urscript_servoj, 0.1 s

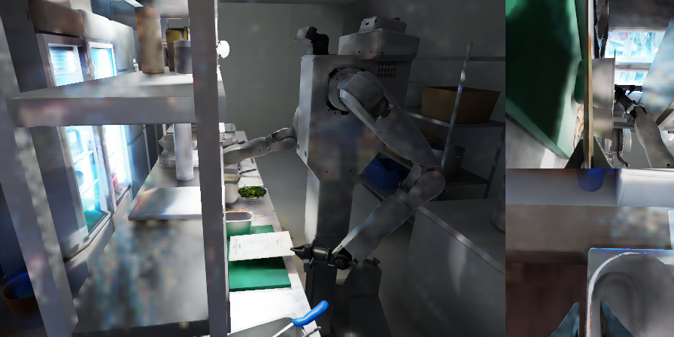R joints -11 -36 11 63 -33 -26 9, 671 -507 136, 73 2 -68, 2 -100 0, 15. L joints -46 5 1 -89 70 22 48, 194 152 79, 85 -52 -9, 8 -5 100, 5. Camera 472 1241 856, -9 -94 -34, -100 10 0
servoj([-0.1867, -0.6364, 0.1982, 1.1003, -0.5792, -0.4456, 0.1588]) # right
rq_move(212) # right
servoj([-0.8028, 0.0932, 0.0149, -1.5506, 1.2176, 0.3880, 0.8316]) # left
rq_move(242) # left

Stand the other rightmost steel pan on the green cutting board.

servoj([-0.2077, -0.6425, 0.2058, 1.0507, -0.5741, -0.4422, 0.1789]) # right
rq_move(209) # right
rq_move(255) # left
